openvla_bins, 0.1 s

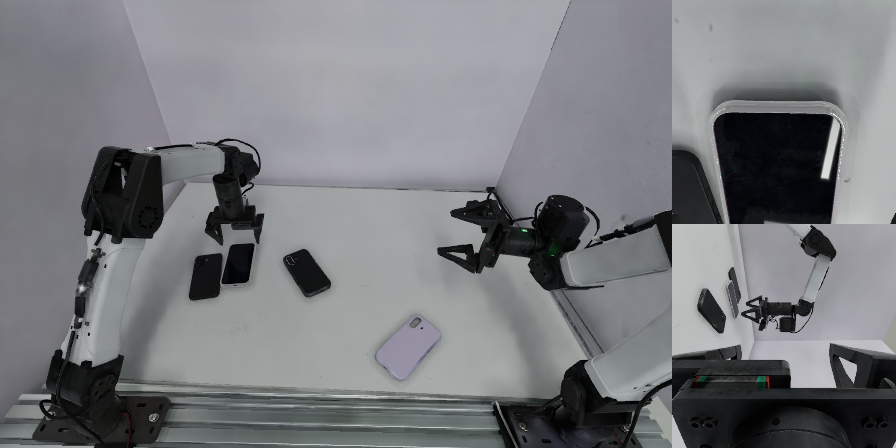R 230 21 640, -99 -12 12, 2 -77 -64, 99. L -258 41 856, -2 78 63, 100 -2 7, 93. Camera 652, 2 -76 -65

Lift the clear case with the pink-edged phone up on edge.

128 128 128 128 128 128 254 128 133 133 127 128 128 239
